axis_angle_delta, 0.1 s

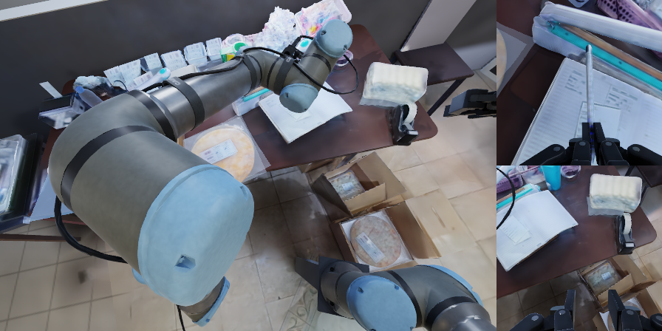R 374 -342 435, 50 0 -86, 1 -100 1, 38. L 618 -25 195, 37 25 -90, 86 -47 22, 7. Camera 81 -6 749, 38 14 -92, 17 -98 -8

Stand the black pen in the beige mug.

right position: 0.0 0.0 0.0; gripper: 3.8
left position: -1.9 4.6 3.5; rotation: -0.59 -0.30 0.75 10.2; gripper: 0.0
